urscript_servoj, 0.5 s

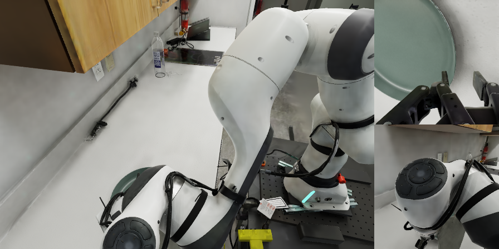R joints 16 29 26 -108 -47 125 59, 526 344 264, 26 -30 -92, -17 92 -35, 37. Camera 341 520 870, 17 -73 -66, -97 -23 0
servoj([0.2852, 0.5104, 0.4618, -1.8905, -0.8193, 2.1844, 1.0233])
rq_move(148)

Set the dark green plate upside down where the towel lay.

servoj([0.2789, 0.5437, 0.4443, -1.8961, -0.8555, 2.2184, 1.0429])
rq_move(151)
